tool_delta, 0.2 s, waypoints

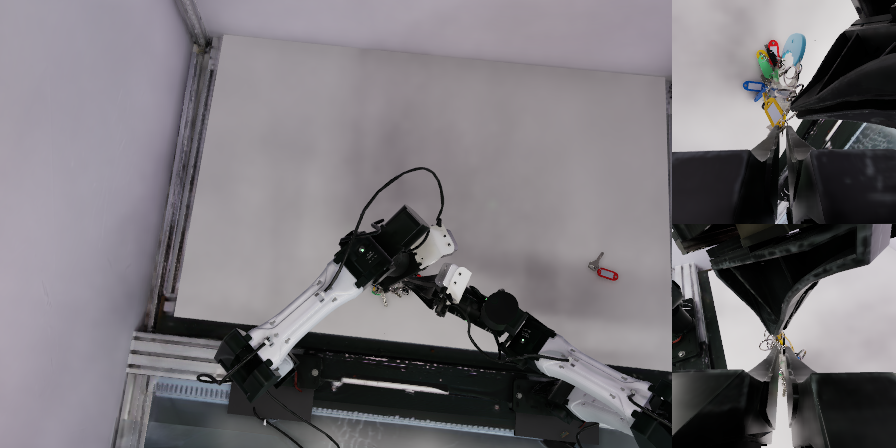R 143 1166 166, -88 13 46, 47 1 88, 1. L 112 1157 180, 45 89 5, 36 -13 -92, 3. Camera 1369, 0 97 23, 100 0 0

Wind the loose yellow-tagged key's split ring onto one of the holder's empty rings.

R500500500500500500499 L503500502500486498497
